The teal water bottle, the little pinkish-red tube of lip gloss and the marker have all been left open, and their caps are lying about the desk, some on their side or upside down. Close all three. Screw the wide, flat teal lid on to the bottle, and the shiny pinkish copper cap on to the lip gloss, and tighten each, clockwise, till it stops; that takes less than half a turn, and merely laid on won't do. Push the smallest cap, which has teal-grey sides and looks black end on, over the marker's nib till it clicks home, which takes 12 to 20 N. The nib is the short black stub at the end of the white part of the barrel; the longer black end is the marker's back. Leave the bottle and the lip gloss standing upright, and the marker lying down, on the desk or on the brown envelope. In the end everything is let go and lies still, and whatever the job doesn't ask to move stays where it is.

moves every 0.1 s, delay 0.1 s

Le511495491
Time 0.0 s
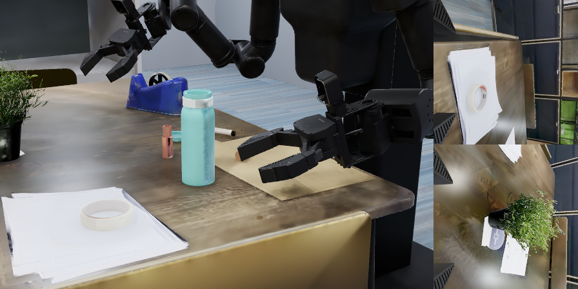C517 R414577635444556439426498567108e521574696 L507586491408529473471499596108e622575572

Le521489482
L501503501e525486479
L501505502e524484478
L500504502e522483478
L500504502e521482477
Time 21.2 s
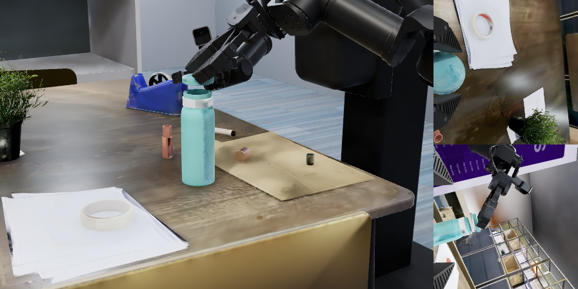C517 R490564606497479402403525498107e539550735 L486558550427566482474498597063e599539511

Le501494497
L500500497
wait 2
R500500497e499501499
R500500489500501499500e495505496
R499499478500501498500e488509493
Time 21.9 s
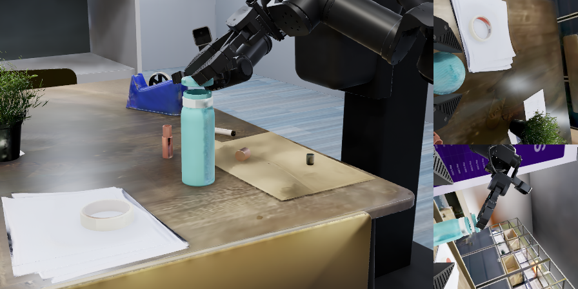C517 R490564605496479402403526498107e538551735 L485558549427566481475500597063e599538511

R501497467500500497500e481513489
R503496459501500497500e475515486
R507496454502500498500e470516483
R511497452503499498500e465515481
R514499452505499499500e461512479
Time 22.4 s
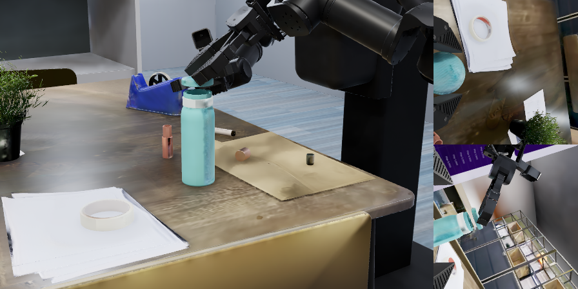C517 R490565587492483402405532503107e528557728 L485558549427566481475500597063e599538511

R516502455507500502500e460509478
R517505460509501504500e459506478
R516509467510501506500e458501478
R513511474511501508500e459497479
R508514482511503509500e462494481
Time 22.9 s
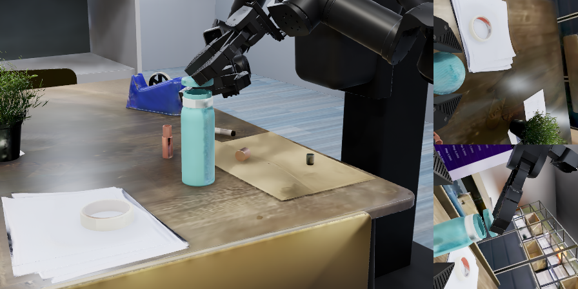C517 R496571568488500401404527512107e508560718 L485558549427566481475500597063e599538511

R504513489510504511500e465492483
R501514495510503511500e469490486
R496511499508503510500e474489489
R494507502506504509500e479490491
R495505502505503508500e484492493
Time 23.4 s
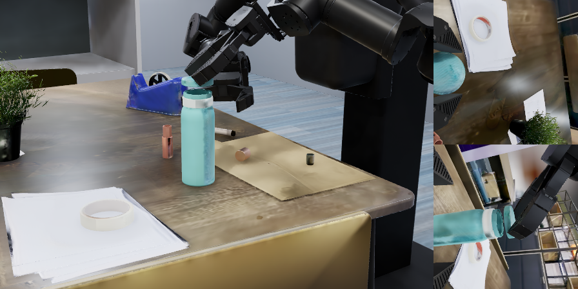C517 R494579565478515404403507524107e493556711 L485558549427566481475500597063e599538511

R498501501503501505500e491495496
Re496498498
R501498500
hold
R501498499
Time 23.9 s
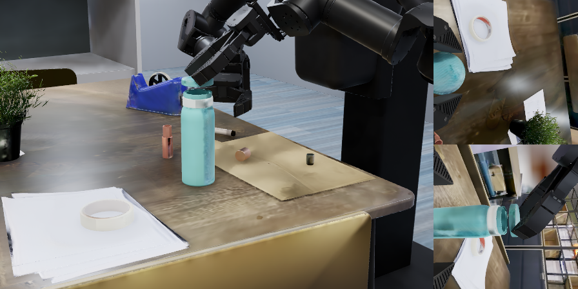C517 R493581566475518405403500526107e490554710 L485558549427566481475500597063e599538511

R500498499
R501498499
R501498500
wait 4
R498502492500503500500
R497503483499506500500
R496503473499508500500
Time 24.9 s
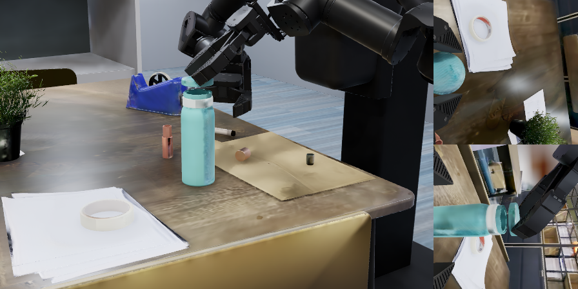C517 R493581564472517406404500529107e490556707 L485558549427566481475500597063e599538511

R493505468500510500500
R491503466499509500493
R489503467499509500493
R487504473500508500489
R490503476499506499492
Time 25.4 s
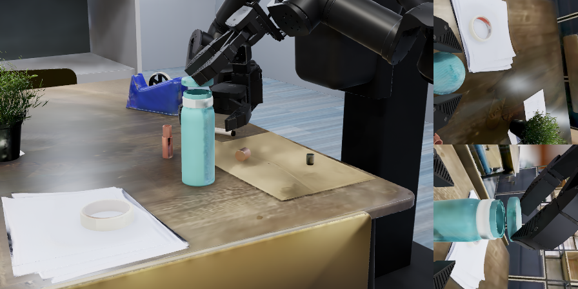C517 R488583549457517411410500544101e496566690 L485558549427566481475500597063e599538511

R491503482500505500492
R493502486500504500495
R496500493
R498500498
hold
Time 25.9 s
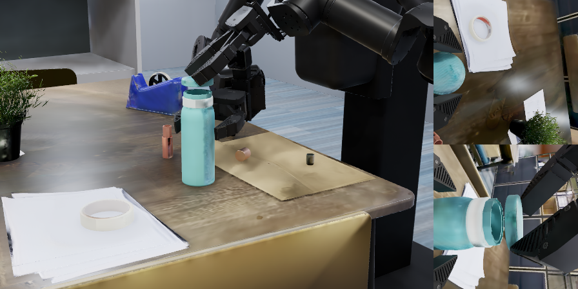C517 R486585543451517414413500550092e499569681 L485558549427566481475500597063e599538511

hold
L500505499
L500509498
R500499499500500500495 L501510498
R500500500500500500495 L501509499
R500500500500500500494 L500508500
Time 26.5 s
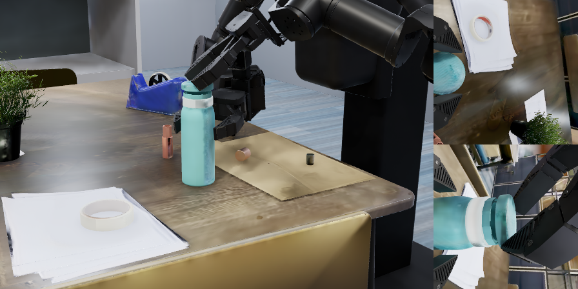C517 R485585542451517414413500550090e499569681 L485561548427565481475500597063e601539511

L500508500
R500500500500500500495 L501507500
L501507500
L500505500
L501504501
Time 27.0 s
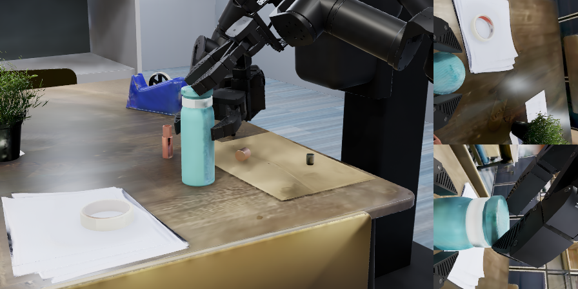C517 R485585542451517414413500550083e499569681 L485563548426565481474500597063e602539512

L501504501e499496498
L501504501e499496498
L501504500
L501504500
L501503500
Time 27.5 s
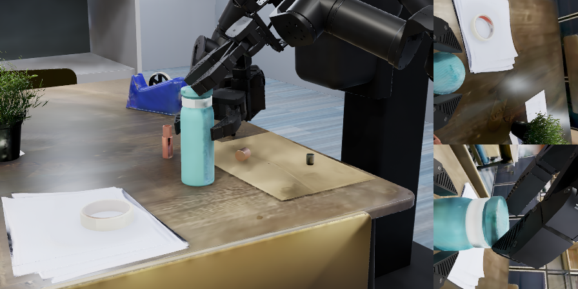C517 R485585542451517414413500550082e499569681 L485563548426565481474500597063e602539511

L501503500
L501503500
L501503500
L501503500
L501503500
L501503500
L501503500
L501503500
L501503500
R500500500500500500483 L501503500
R500500500500500500483 L501503500
R500500500500500500487 L501503500
R500500500500500500495 L501503500
L501503500
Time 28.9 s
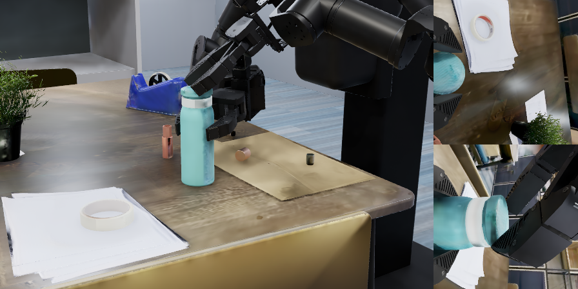C517 R485585543451517415413500550070e499568682 L485563548426565481474500597063e602538511

L501503500
L501503500
R502500499500495500506 L501503501500506499490
R503500498500490500500 L501503502500512499490
R504500498500485500500 L501503502500517499490
R505500499500483500500 L501503502500519499490
R505499499500483500500 L502503502500520498490
R506499499500483500500 L503502502499520498490
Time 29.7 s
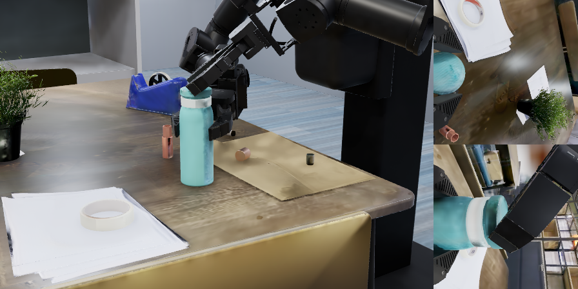C517 R486585542470517406405500530070e492564687 L485563550424565501501500600063e607531509

R506499499500483500500 L503502502499519499490
R505499499500483500500 L502502502500519499490
R505499500500483500500 L502502502500520499490
R505499500500483500500 L502502502500520499490
R505499500500483500500 L502502502500519499490
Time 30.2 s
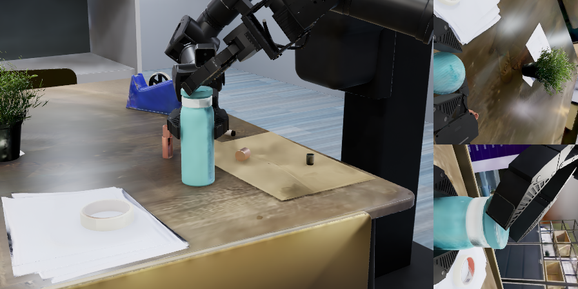C517 R489585542501517401400501499070e484557690 L486564551430566528538501592063e608526507

R502499500500484501500 L500499502500519500490
R501499501500484501500 L500499502501520500490
R501499501500484500500 L500499502501520500490
R501499500500484500500 L499499501500519501490
R501499500500484501500 L500499500500519501490
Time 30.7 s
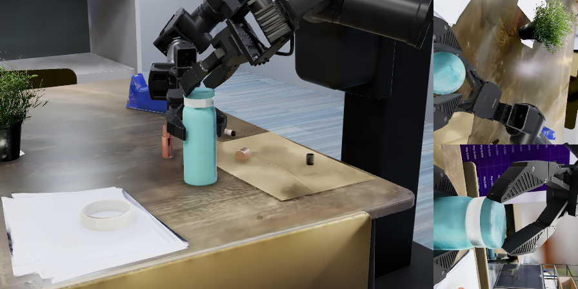C517 R492585542533517407406501467070e479553687 L487564553447566553570500572063e603527507

R500499500500485501500 L500499501500519500490
R500499500499485500500 L499499500500519500490
R501499500499484500500 L499498500500520501490
R501499499500484500500 L500498499500520501490
R500499499500484500500 L500499499500519501490
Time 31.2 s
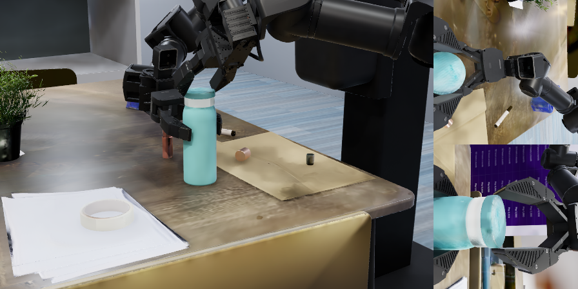C517 R495585544560517422420500439070e477551677 L489565554470566569591499541063e591530508

R500499500500485500500 L499499499500519501490e468508507
R499499500500485500500 L499499499499520500490e466506509
R500499500500484500500 L499498499500520501490
R499499498500488501500 L499498498500515501490
R498499498500492501500 L499498498500510501490
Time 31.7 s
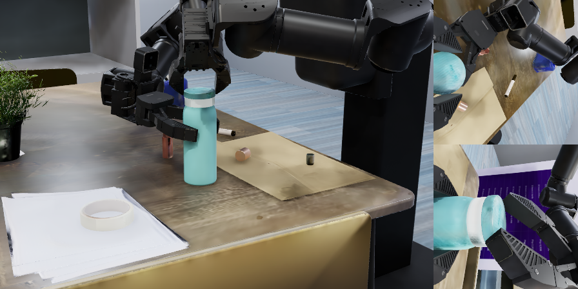C517 R496585546580517443442501419070e477549660 L490565554496566575600499506063e576532511

R499499499499496500500 L499498499499506501490
R499499498 L499499500e496492498
R500499498 L499498500e499492497
R500498498
hold
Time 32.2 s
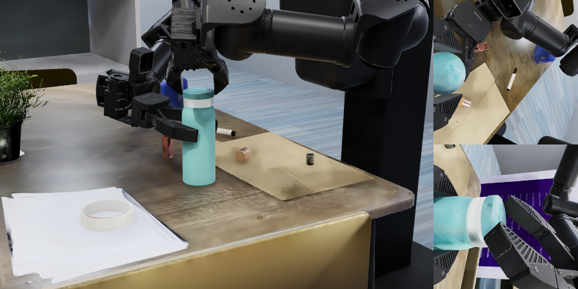C517 R496585545583517447447500415070e479547653 L490565554501566575600499499063e571531512

hold
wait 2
R500499500500500500524 L500499500500500500504
R500499500500500500524
R500500500500500500519
R499501500501500500507
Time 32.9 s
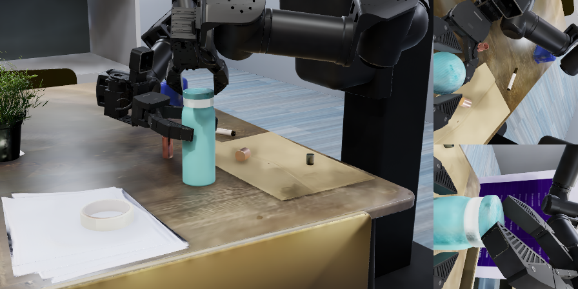C517 R496584545583517447447500415089e479547653 L490565554501566575600500499063e571531512

hold
hold
hold
hold
L500500500500500500524
L500500500500500500524
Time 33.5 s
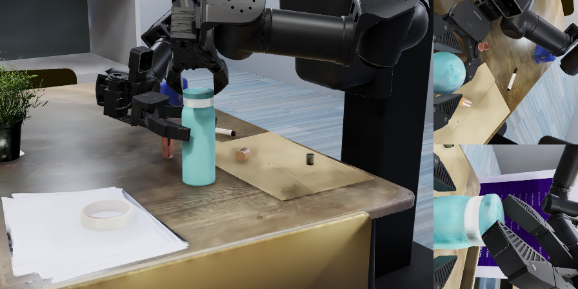C517 R496584545583517447446500416093e479547653 L490564554501566575600500499065e571531512

L500500500500500500519
L500500500500500500507
hold
hold
hold
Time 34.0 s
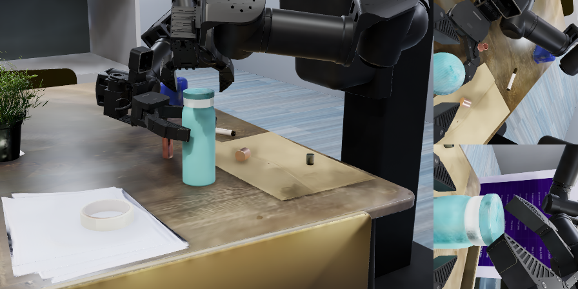C517 R496584545583517447447500416093e478547654 L490564554501566575600500499086e572530511

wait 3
R490496508 L502491497501499500500
R479493516500500501500 L505481493501498500500
R471491528501501503500 L516477492502495501500
R471489536502501504500 L526477494503493502500
R479492545503500506493 L538489499503492502493e556485485
R488496550504500507493 L544499504503492502493e564484489
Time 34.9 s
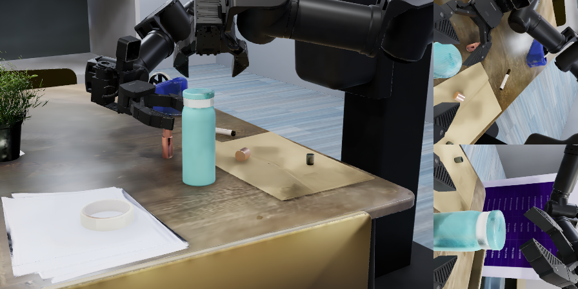C517 R486581557583522448447500415093e473544665 L497555551493563578600501508085e584527508

R496500555505499508490 L547513507503492500492
R500503558505499509494 L545519510504491500495
R502505558505499508492 L542526511504491500494
R503507558505499508494 L540532512505492500495
R504510557505499508492 L539536514505492500493
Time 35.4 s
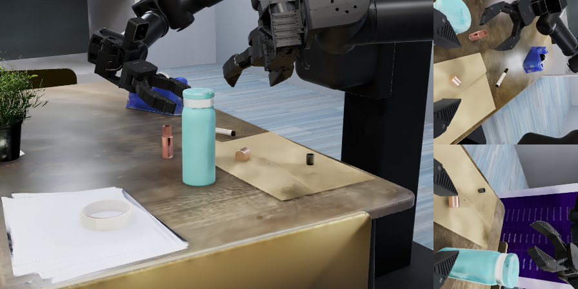C517 R484581585579538451448499415081e468535693 L518562554477557579597504526076e615518507

R504511557505500508494 L539538514505491500495
R505514556505500508492 L539537514505491500493
R506516555506499508494 L540538514505491499495
R508519554506499508492 L539537514506491499493
R508519554505499508494 L539537514506491499495
